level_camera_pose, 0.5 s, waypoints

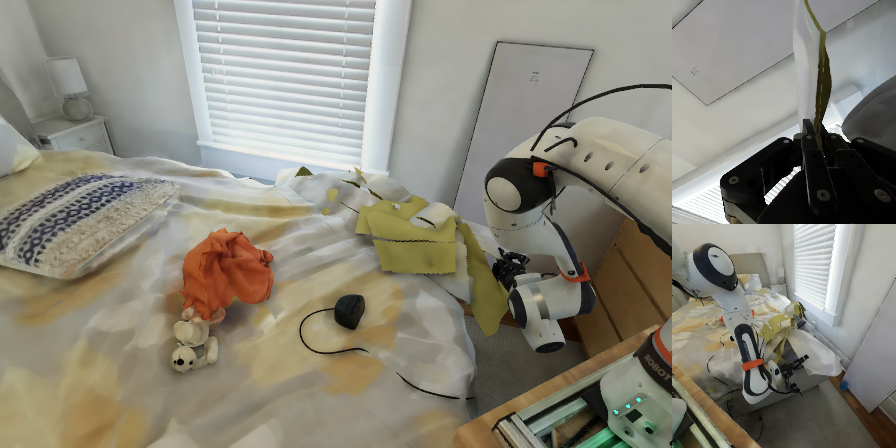R 556 692 891, 1 -7 100, -55 84 7, 7. Camera 712, 2 56 83, 100 -4 0
R639673473501493600445584507007

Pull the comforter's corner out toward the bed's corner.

R638673471502493600447584507000
